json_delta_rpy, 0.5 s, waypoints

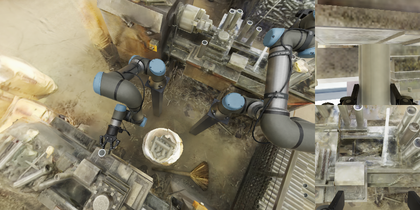R 370 -339 1333, 46 -1 -89, -1 -100 1, 88. L -661 311 1008, -96 -21 -20, 21 -98 0, 44. Camera -538 -6 2007, 30 16 -94, 47 -88 0

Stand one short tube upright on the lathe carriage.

{"left": {"position": {"x": -60.2, "y": -12.1, "z": -17.8}, "rotation": {"roll": 0.1, "pitch": 0.0, "yaw": 0.0}, "grip": 0.04}}
